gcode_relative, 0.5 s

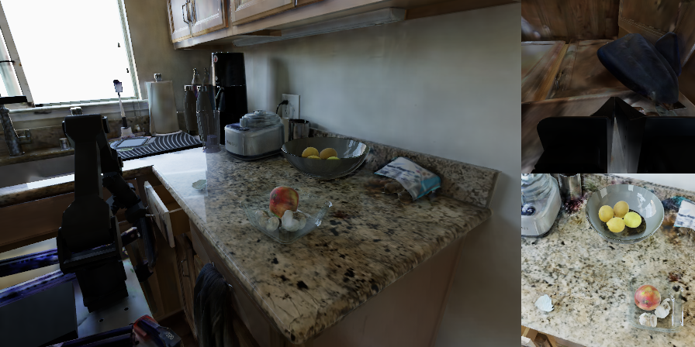R 155 484 -123, 38 15 -91, 2 98 17, 0. Camera 17 -476 360, 53 77 -36, 82 -58 -3

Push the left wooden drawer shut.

G91 G1 X51.8 Y-1.3 Z-0.6 A0.2 B-2.5 C-0.7 S2.4
